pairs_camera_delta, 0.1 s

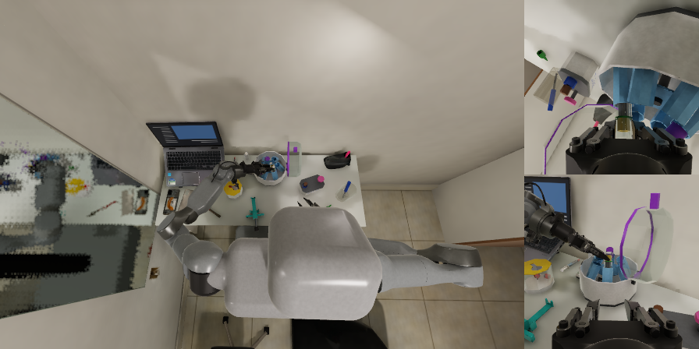R 199 134 1127, -48 -56 68, 84 -51 18, 38. L 55 -39 1259, 88 -7 47, -42 -60 68, 24. Camera 1296, -2 -36 -93

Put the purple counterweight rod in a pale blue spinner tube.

R: position x=+0 y=+0 z=+0 rotation rx=+0.0 ry=+0.0 rz=-0.1 grip=+1 | L: position x=+0 y=+6 z=+6 rotation rx=-0.2 ry=-0.1 rz=-0.1 grip=-24
